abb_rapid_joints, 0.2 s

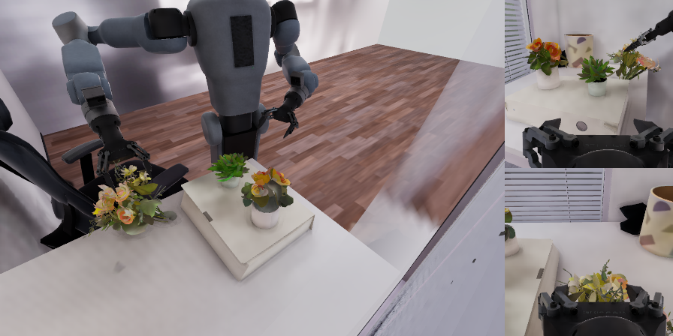R joints -140 38 93 129 68 -22 -7, 374 -413 171, 80 16 -57, 20 -98 1, 81. L joints 111 -62 -38 -142 -12 13 40, 253 31 143, 52 -80 -32, -84 -54 0, 103. Camera 903 -339 592, -71 33 -63, 42 91 0
T_ROB_R: MoveAbsJ [-139.9,38.0,93.1,129.2,68.1,-22.1,-7.2], vmax, fine, tool0;
T_ROB_R: g_MoveTo 80.8;
T_ROB_L: MoveAbsJ [110.6,-61.6,-37.6,-141.7,-11.6,13.0,40.2], vmax, fine, tool0;
T_ROB_L: g_MoveTo 103.1;

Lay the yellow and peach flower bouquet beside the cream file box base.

T_ROB_R: MoveAbsJ [-141.1,38.1,89.6,129.0,65.3,-18.5,-7.9], vmax, fine, tool0;
T_ROB_R: g_MoveTo 40.6;
T_ROB_L: g_MoveTo 102.8;
